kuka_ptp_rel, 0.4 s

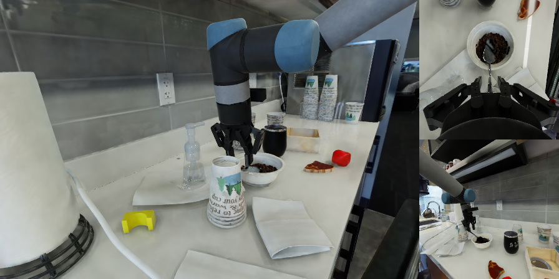R joints -165 -89 120 -122 -102 -271, 408 198 109, 6 -20 -98, -96 -29 0, 40. Camera 74 542 316, 76 -57 -31, -61 -79 -4

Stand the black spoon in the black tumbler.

PTP_REL {A1 -0.04, A2 1.87, A3 1.90, A4 -3.80, A5 0.00, A6 -0.12}
